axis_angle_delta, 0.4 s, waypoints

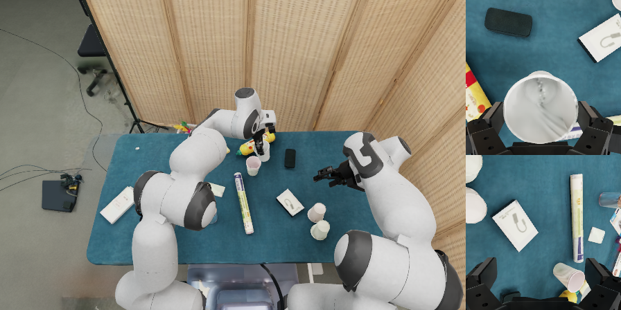R 446 -302 270, 2 55 -84, -7 83 55, 85. L 624 -57 254, 0 -24 -97, -100 -9 2, 71. Camera -84 22 1249, 55 4 -83, 5 -100 -1

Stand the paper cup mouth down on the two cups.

right position: 4.8 0.1 -1.8; rotation: 0.99 0.14 -0.01 20.4; gripper: 8.5
left position: -3.4 -2.6 -0.3; rotation: -1.00 -0.07 -0.05 23.0; gripper: 7.1
